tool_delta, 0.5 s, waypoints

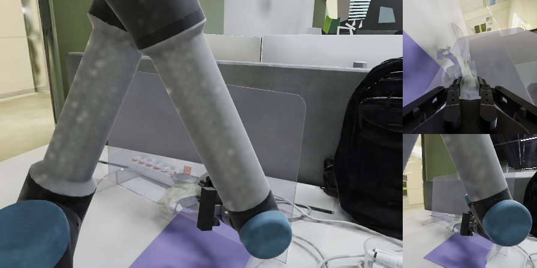R 5 435 846, -45 16 88, 12 -96 24, 29. Camera 555, 0 31 95, 100 0 0

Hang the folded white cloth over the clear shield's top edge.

R503529496500501499471
